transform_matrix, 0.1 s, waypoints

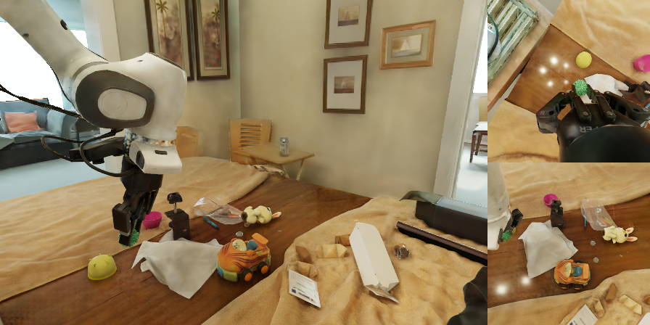R 393 119 116, -20 21 -96, 77 64 -3, 31. Camera 203 -447 417, 63 73 -27, 75 -66 -1
matrix: -0.604 0.770 -0.205 0.393 0.742 0.637 0.209 0.119 0.292 -0.025 -0.956 0.116; gripper: 0.031

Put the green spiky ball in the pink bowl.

matrix: -0.554 0.824 -0.118 0.437 0.812 0.567 0.141 0.181 0.183 -0.018 -0.983 0.138; gripper: 0.000
